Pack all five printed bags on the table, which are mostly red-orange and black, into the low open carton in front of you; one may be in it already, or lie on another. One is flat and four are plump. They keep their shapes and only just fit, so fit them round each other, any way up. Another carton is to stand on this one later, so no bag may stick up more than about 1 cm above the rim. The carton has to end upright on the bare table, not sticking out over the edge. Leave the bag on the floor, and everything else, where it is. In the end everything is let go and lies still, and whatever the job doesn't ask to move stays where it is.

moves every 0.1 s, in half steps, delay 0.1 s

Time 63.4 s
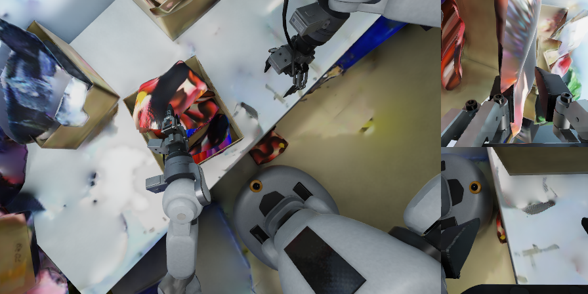C587 R534658302472590467448515584097e632561291 L457656288476548584470414541022e464664147

L507514510494502497490
L507514510494502497490
Re494488497 L506508508
Re493486496 L509512506496502499490
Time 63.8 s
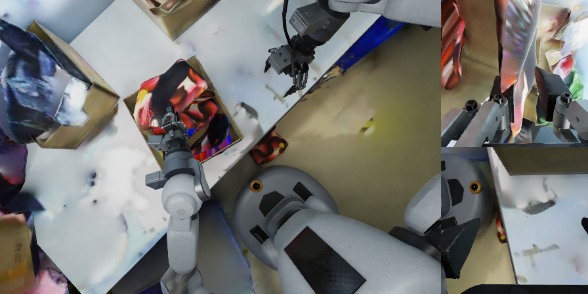C587 R534658302472590467448515584097e631561291 L457657290477550584469415542022e465665150

L506510506e511508514
L504508504e513510513
L506510500
L503512497
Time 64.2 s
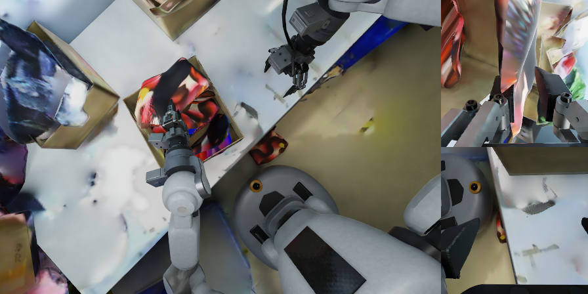C587 R534658302472590467448515584097e631559291 L458657291478551583469415543022e467666152

L504510499
L504510499
L501508499
L501506499
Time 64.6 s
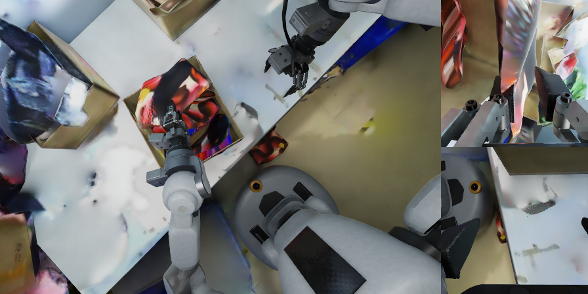C587 R534658302472590467448515584097e631559291 L458658291478551583469416544022e467666152

hold
hold
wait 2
L500508500
L500514500
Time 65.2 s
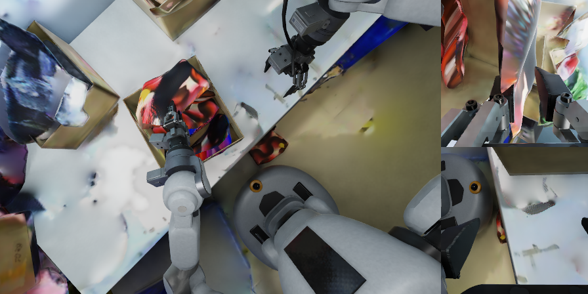C587 R534658302472590467448515584097e631559291 L458659290478551583469416544022e467667152

L500532500501498501490
L501546501501498504490
L504566499501496504490e541532479
L503568500501496504490e548536477
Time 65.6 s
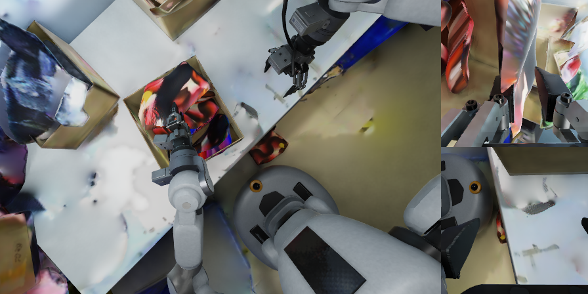C587 R534658302472590467448515584097e631559291 L458665291476550583470415542022e470669149

L506572500503498503490
L501566501503496503490
L503564503500498503490
L504554510500498503490
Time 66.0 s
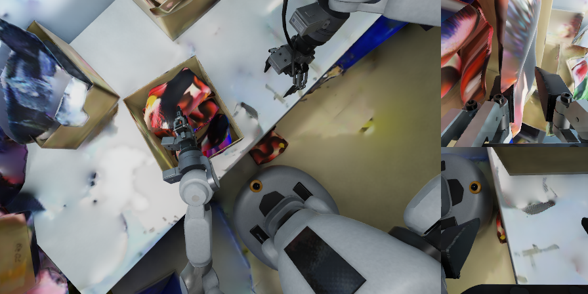C587 R534658302472590467448515584097e631559291 L459679291473548584471413540022e478675144

L503540514
L507534518
L504526518
L504526516
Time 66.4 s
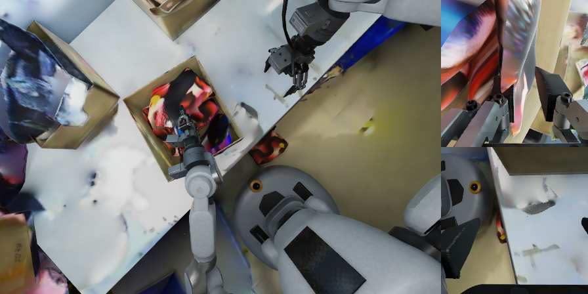C587 R534658302472590467448515584097e631559291 L460685294471546584471412539022e481676145

L504524510
L503522506
L500518503499500499525
L500516500499500499525
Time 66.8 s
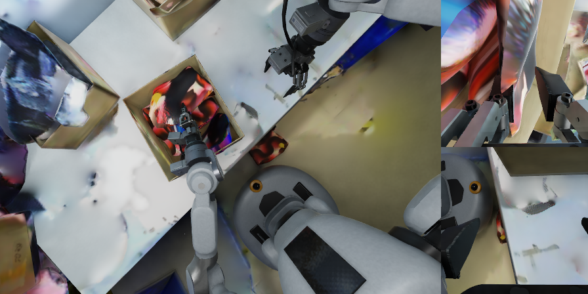C587 R534658302472590467448515584097e631559291 L460687296471546584472412538024e482677146

L500512497497500500522
L501502501500500500508
L501500501
hold
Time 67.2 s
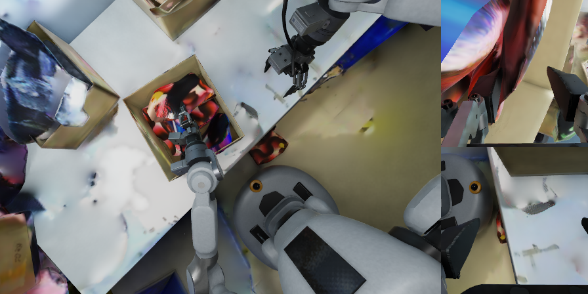C587 R534658302472590467448515584097e631559291 L460689296471547584471412539047e482677146

hold
hold
L501498496
L503494489
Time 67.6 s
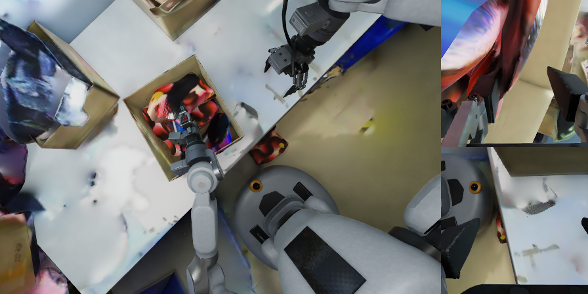C587 R534658302472590467448515584097e631559291 L461689296471547584471412539047e482677146

L506484477
L508474472
L513464462
L513456453
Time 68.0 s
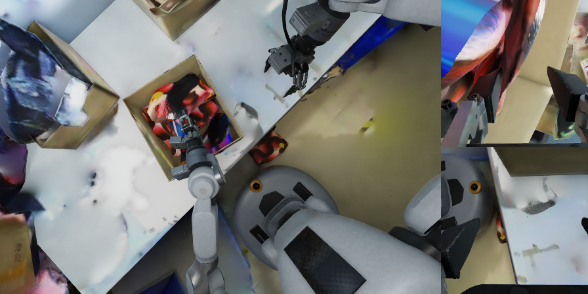C587 R534658302472590467448515584097e631559291 L462687291471547583471413539047e482677142

L500448446503500500500
L491440443507500499500
L476434436507498499512e503494446
L466432432506498497512e503492446
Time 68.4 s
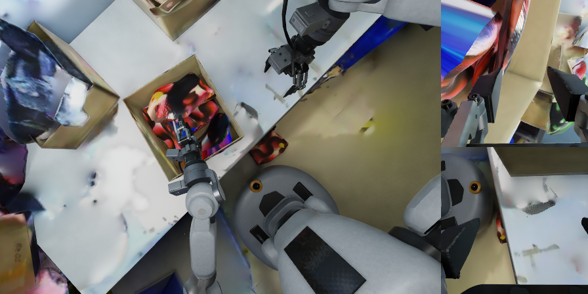C587 R534658302472590467448515584097e631559291 L461678280471546584470412538048e480675133

L460430432504498499525
L456434434501500499519
L462442439499502499528
L459446442497500500519
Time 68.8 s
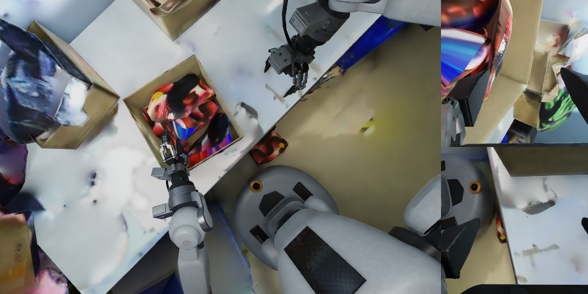C587 R534658302472590467448515584097e631559291 L452666266472546584468413537075e478672123

L464454445497500503519
L464458445497502503510
L469468449499502501508e500486466
L469474458e506492472
